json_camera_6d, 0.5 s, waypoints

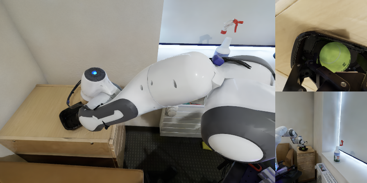R -258 115 755, -33 52 79, -51 60 -61, 88. Camera 605, 0 -71 -70
{"arm": {"position": [-0.258, 0.115, 0.755], "rotation": [0.792, 0.606, -0.065, -0.512, 0.603, -0.612], "gripper": 0.088}}

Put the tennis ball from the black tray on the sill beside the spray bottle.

{"arm": {"position": [-0.264, 0.117, 0.765], "rotation": [0.783, 0.619, -0.053, -0.514, 0.599, -0.614], "gripper": 0.088}}
